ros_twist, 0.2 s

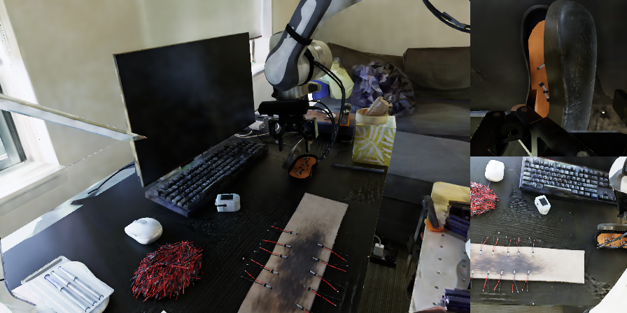R 511 -245 67, -12 -1 -99, 99 10 -12, 80. Camera 158 611 497, 50 -75 -44, -84 -54 -5

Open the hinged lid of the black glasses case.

twist: {linear: {x: -0.002, y: 0.000, z: 0.024}, angular: {x: 0.09, y: -0.66, z: -0.01}}
gripper: {position: 0.077}
